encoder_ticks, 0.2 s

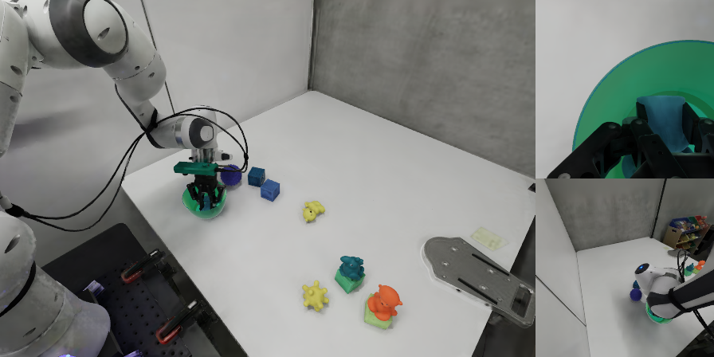R joints 35 51 -7 -107 -2 128 -1, 431 196 37, -36 -33 -87, -54 83 -9, 36. Camera 169 -393 737, 50 54 -68, 72 -70 -2
2441,2625,1969,833,2028,3508,2034,36

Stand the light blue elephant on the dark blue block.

2443,2623,1967,835,2025,3503,2036,0
